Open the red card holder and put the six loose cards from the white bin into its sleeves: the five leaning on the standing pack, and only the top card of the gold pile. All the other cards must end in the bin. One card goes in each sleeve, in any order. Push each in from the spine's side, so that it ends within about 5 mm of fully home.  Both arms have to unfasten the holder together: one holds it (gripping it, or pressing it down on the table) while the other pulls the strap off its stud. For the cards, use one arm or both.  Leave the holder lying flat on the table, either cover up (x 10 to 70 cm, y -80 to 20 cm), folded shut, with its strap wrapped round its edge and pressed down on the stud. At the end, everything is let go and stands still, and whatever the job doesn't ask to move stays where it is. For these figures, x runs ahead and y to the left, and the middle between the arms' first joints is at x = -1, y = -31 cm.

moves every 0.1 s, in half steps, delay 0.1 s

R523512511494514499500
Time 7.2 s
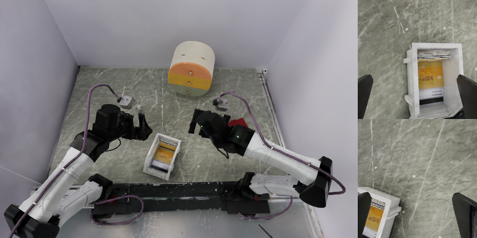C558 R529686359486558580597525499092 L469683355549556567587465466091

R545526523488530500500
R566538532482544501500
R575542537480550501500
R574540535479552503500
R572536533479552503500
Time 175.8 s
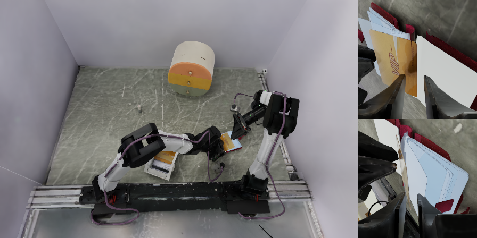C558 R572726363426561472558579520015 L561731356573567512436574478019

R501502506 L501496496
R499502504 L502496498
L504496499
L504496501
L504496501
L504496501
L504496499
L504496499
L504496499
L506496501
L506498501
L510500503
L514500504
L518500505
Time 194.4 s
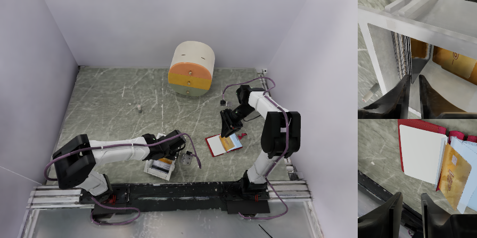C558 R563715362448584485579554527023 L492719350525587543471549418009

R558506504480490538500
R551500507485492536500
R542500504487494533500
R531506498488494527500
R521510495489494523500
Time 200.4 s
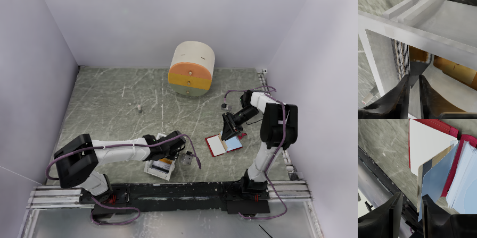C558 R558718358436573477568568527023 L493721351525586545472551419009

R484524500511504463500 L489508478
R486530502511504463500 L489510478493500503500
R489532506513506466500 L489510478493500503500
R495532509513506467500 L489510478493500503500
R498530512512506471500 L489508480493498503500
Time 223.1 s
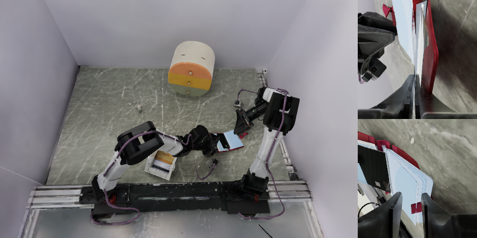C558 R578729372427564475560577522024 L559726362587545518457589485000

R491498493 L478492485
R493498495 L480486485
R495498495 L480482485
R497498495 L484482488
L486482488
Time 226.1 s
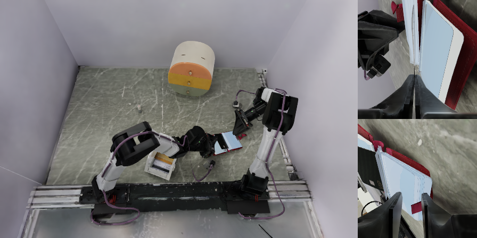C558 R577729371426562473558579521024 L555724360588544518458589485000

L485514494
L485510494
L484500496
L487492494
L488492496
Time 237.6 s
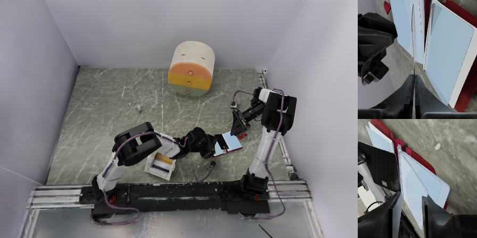C558 R572727368426560470557580520024 L555726359587546519456589484000

R506490511507504497500 L500482500
R508494511508504497500 L505476505503500494500
R510494514509504495500 L507474507505500493500
R512492516511504495500 L507480507505500495500
R514490518511502495500 L507484505505500495500
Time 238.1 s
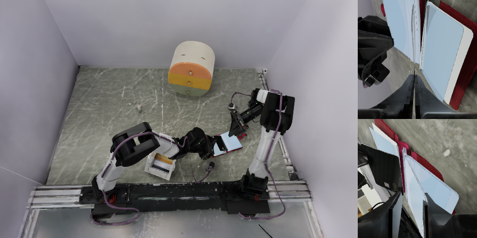C558 R571728367425559469556581519024 L555725358587547517456588484000

R514490518511502495500 L506488503
R514490516511502495500 L505488505
R512490516511502495500 L505488505
R512490516509502495500 L504492503
R510490514509502495500 L504494503
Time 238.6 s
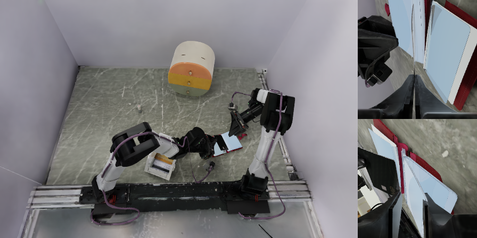C558 R571727368426560471557580520024 L555724359587545518457589484000

R509494509 L502496502
R506498503
R504502501
R502504498
R502504498
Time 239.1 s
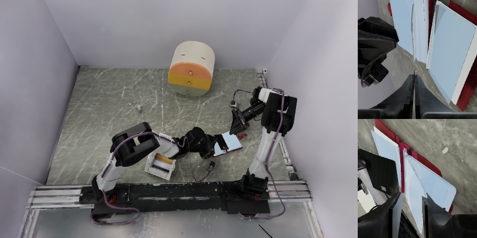C558 R572726370426562474558579522024 L555724359588545518458589485000

R502504498
R502502498
hold
hold
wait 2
R512500504
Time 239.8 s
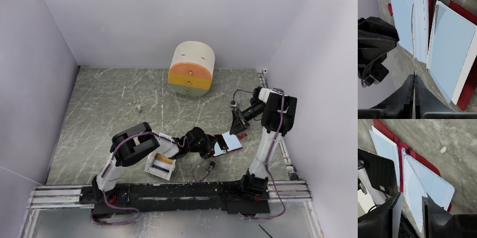C558 R572726369427562473558578522024 L555724359588545518458589485000

R523498507
R531490509
R530486500493498503500
R512484488489496505500
R493482477487494506500
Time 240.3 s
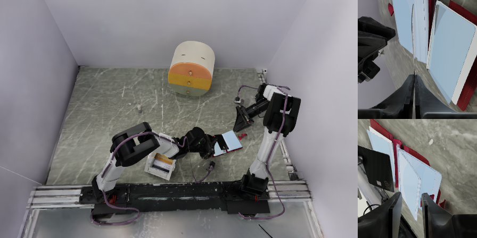C558 R578723374428565478561575525024 L555724359588545518458589485000

R474490470487494506500
R466494471489496506500
R466498473491496505500
R469504477493498505500
R475508488
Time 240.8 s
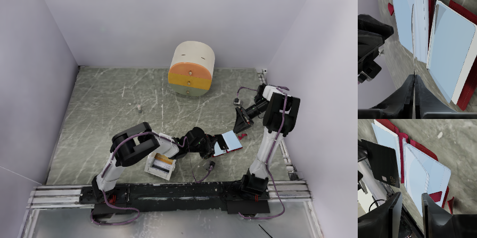C558 R575723370427563473559578521024 L555724359588545518458589485000

R483512493
R484508496
R484508496
R484510496
R485512494
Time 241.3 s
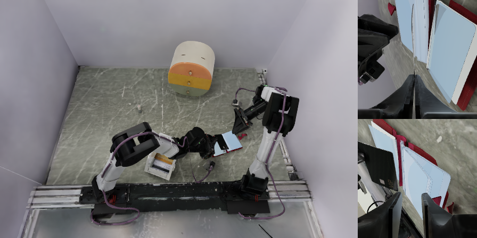C558 R575725370428564474560577522024 L555724359588545518458589485000

R485514494
R483512491497500506500
R483510491495500505500
R483508491495500505500
R483506491495500505500
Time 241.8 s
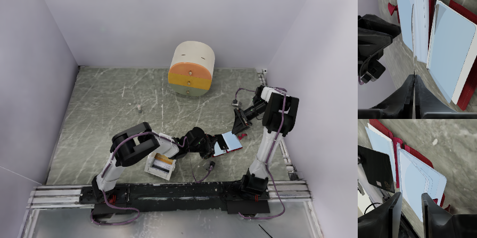C558 R575726371428564474560577523024 L555724359588545518458589485000

R483506491495500505500
R483506491495500505500
R485506492495500505500
R487504494495502505500
R492502497497502506500
R494502497
hold
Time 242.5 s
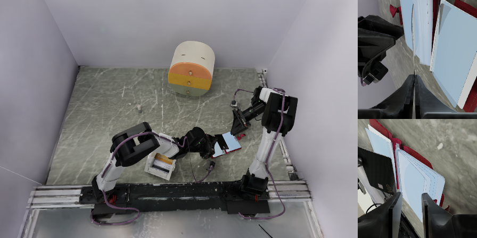C558 R573726370427563474559578522024 L555724359588544518458589485000

hold
hold
hold
hold
hold
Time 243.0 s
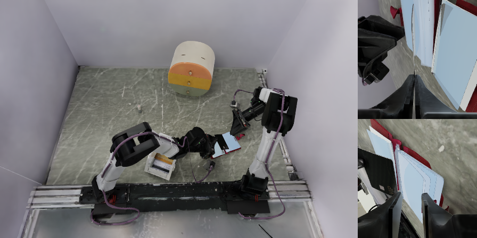C558 R572727370426562474558579521024 L555724359588545519458589485000

hold
L497502495498496502500
L495502491498494502500
L492502489498492500500
L488504482498490500500
L488504484498492500500
L487504490496494499500
L488502496496496497500
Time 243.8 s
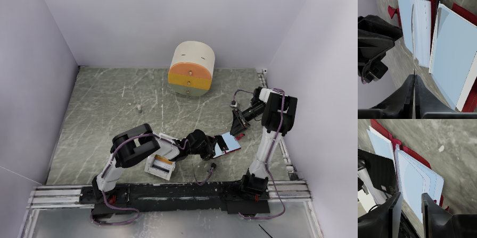C558 R572727369426562474558579521024 L555724357586546521457589485000

L488504496
L488504496
L491504495
L488504496
L489506494
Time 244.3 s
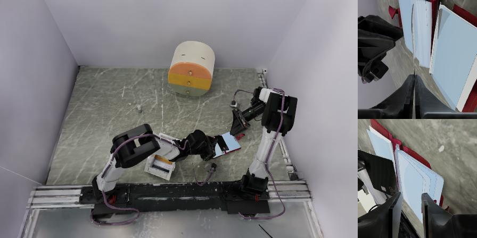C558 R572727369426562474558579521024 L555724358587545522457589485000

L488506496
L489504494
L490504497
L494498497
hold
hold
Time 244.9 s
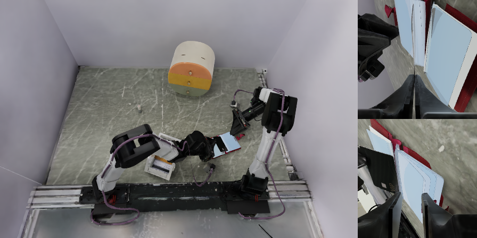C558 R572727369426562474558579521024 L554725357586545522458589483000

L502496500
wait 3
L500502502
L500502502502504500500
L499502504502506500500
L500502502502508500500
L500504500500508502500
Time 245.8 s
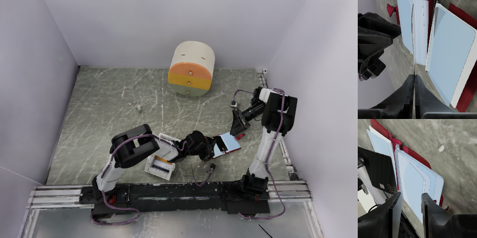C558 R572727369426562474558579522024 L554724357587545522458589483000

L500506502500508502500
L500506502502506502500
L500508502502506502500
L500508502
L500510502
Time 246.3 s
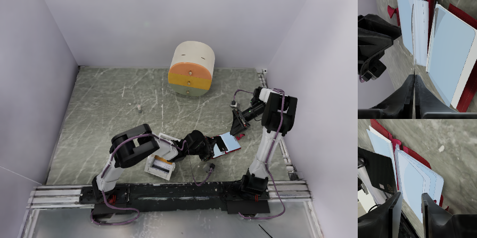C558 R572727369426562474558579522024 L554724357587544521458589483000

L500510502
L500510502
L500510502
L500510502
L500510502
L500510500
L500510498
